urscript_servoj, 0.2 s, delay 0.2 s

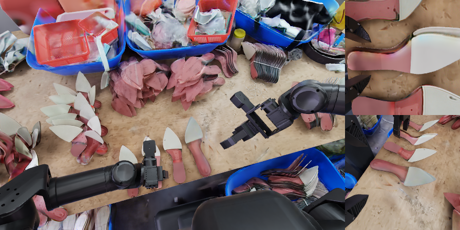R joints 37 -119 -29 -125 -140 47 -10, 307 -171 168, -2 45 -89, 41 -81 -42, 94. L joints 94 126 61 -132 146 11 68, 254 146 11, 0 1 -100, -12 -99 -1, 70. Camera 159 80 856, 41 -9 -91, -22 -97 -1
servoj([0.6414, -2.0855, -0.5097, -2.1802, -2.4469, 0.8163, -0.1781]) # right
rq_move(1) # right
servoj([1.6366, 2.1969, 1.0578, -2.3002, 2.5468, 0.1927, 1.1919]) # left
rq_move(67) # left

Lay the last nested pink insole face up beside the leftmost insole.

rq_move(0) # right
servoj([1.5657, 2.1143, 1.0838, -2.3657, 2.6098, 0.2497, 1.2298]) # left
rq_move(51) # left
